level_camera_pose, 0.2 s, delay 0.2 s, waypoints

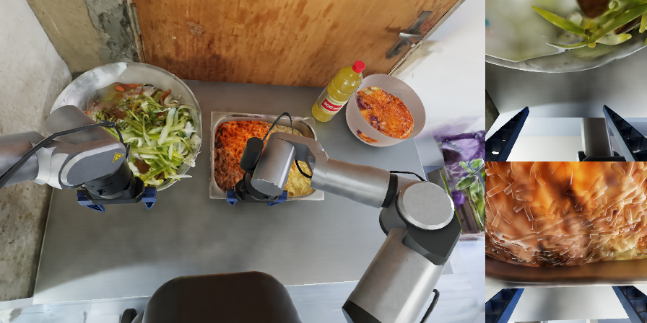R 156 802 188, 0 100 -6, 100 0 2, 101. L -172 736 150, 2 99 -16, 100 -1 9, 101. Camera 886, 15 92 36, 99 -16 0
R539701297500600494600500502101 L457684288502599484600499509101

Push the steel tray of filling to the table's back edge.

R539700301500600494600500502101 L457684288502599485600499509101
